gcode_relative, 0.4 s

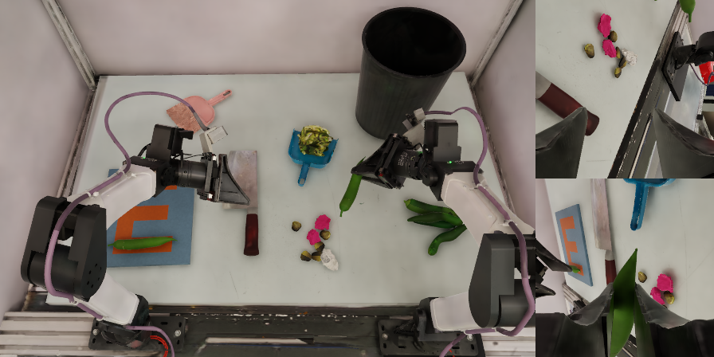R 328 -175 154, 52 64 -57, -9 -62 -78, 16. L 267 91 140, 9 -91 -40, -50 -39 78, 60. Camera -174 6 968, 51 3 -86, 2 -100 -2

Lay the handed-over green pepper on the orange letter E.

T1 G91 G1 X1.1 Y42.9 Z9.1 A5.8 B-8.2 C8.4 S1.0
T2 G91 G1 X14.0 Y-46.5 Z1.9 A-9.3 B5.6 C6.9 S59.5
